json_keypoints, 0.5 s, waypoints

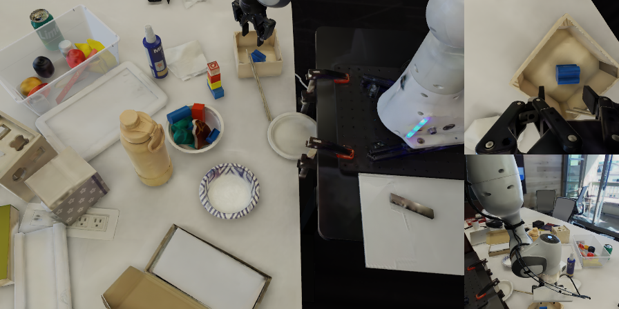R 364 -300 97, -3 1 -100, -77 64 3, 55. Camera 364 511 921, 3 -46 -89, -100 -8 0
{"arm": {"points": [367.6, -301.7, 217.2, 393.2, -324.1, 96.2, 335.7, -275.9, 98.4]}}

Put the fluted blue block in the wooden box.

{"arm": {"points": [357.4, -293.4, 281.4, 380.5, -314.4, 159.7, 322.7, -267.1, 163.5]}}
